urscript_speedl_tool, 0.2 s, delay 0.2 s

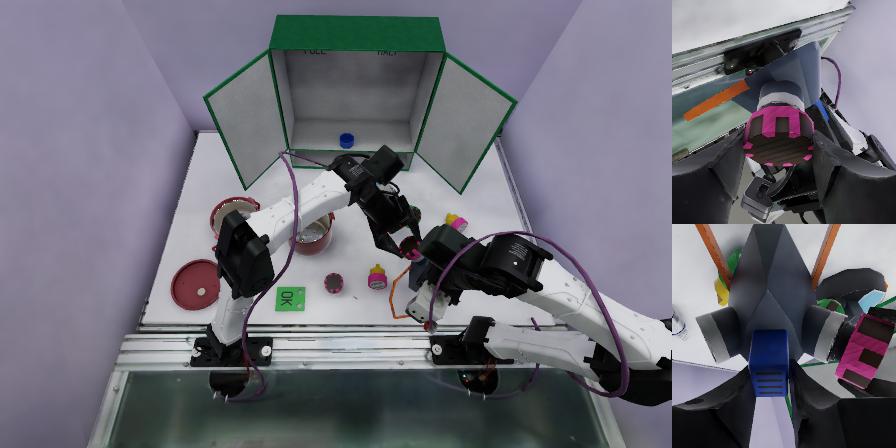R 231 649 267, -11 94 32, -82 -27 51, 24. L 165 642 307, 64 73 -24, 77 -56 31, 52. Camera 850, 0 87 49, 100 0 0

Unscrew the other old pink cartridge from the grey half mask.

speedl(in_tool([-0.001, -0.001, 0.002, 0.00, 0.00, 0.00]), a=5) # right
rq_move(255) # right
speedl(in_tool([0.000, 0.000, 0.000, 0.01, -0.02, 0.02]), a=5) # left
rq_move(220) # left
